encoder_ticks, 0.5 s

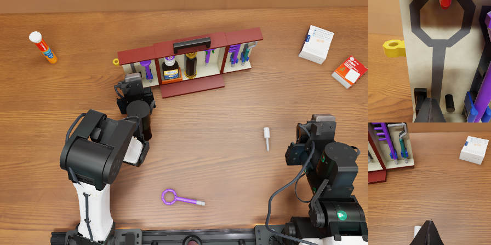R joints -1 30 23 -23 -2 0, 257 -252 191, 87 1 -49, 0 -100 -2, 0. L joints -19 121 35 73 -29 -7, 453 177 81, 96 17 -21, 18 -98 1, 0. Camera 31 36 919, 32 -1 -95, -3 -100 0
2032,2394,2311,1783,2026,2050,0,1831,3429,2448,2884,1723,1973,0

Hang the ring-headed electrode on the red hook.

2032,2394,2311,1783,2026,2050,0,1765,3399,2372,2925,1652,1950,0
